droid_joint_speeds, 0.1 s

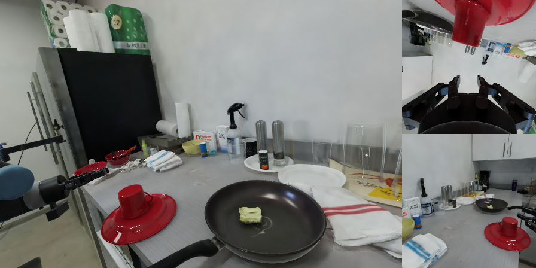R joints -161 -97 144 -54 128 -18, 402 115 182, 94 -34 10, 35 90 -24, 42. Camera 272 -533 392, 66 71 -22, 70 -70 -14

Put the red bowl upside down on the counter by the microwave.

[-0.04, -0.02, 0.05, -0.03, -0.08, -1.96, 0.50]
